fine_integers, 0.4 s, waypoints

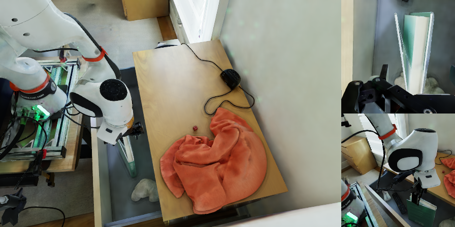R 330 -212 26, -8 -2 -100, 96 27 -8, 88. Camera 479 -539 843, 4 47 -88, 100 -6 1
32966,-21157,2626,-18693,-24598,1045,8840

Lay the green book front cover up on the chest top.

33104,-21765,-3078,-18808,-24495,1044,8437
